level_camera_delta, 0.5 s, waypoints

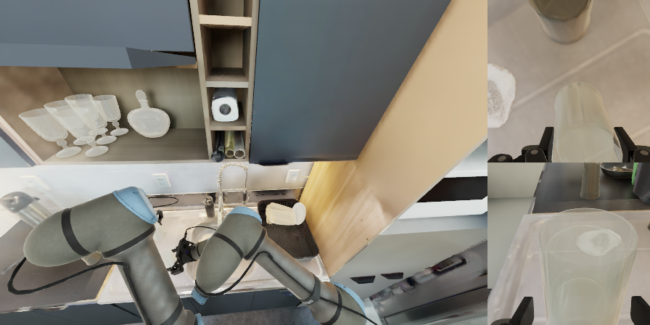R -366 949 339, -86 50 -4, -5 0 100, 87. L -507 929 508, 1 100 0, 43 0 90, 57. Camera 1042, 2 62 78, 100 -3 0

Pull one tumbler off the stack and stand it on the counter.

R500500500500500500499 L498512501500500500460
